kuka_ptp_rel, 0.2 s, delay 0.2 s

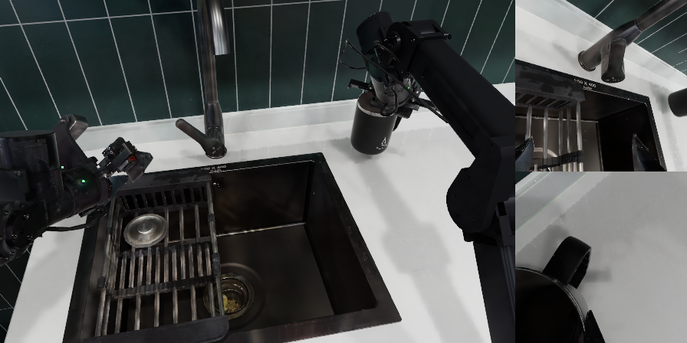R joints 1 135 142 -68 30 40, 556 -366 134, 43 -48 -77, -72 -69 3, 7. L joints -15 91 63 4 17 -39, 461 137 145, 76 -51 -41, -11 -72 69, 67. Camera -23 23 559, 72 -13 -68, -18 -98 0

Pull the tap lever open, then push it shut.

R: PTP_REL {A1 -0.06, A2 -0.47, A3 -3.69, A4 2.88, A5 -0.18, A6 -0.03}
R: GRIP(0.0)
L: GRIP(68.3)
